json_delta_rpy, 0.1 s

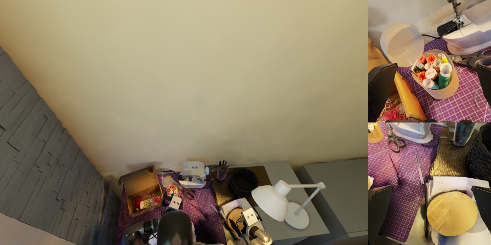R 164 -272 198, 74 35 -58, 39 -92 -5, 82. L 312 43 112, 94 -11 -33, -24 -89 -38, 82. Camera -88 -34 1122, 69 0 -72, -3 -100 -3

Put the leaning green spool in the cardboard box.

{"left": {"position": {"x": 0.3, "y": -0.8, "z": -1.9}, "rotation": {"roll": 0.1, "pitch": 0.1, "yaw": 0.0}, "grip": 0.52}}
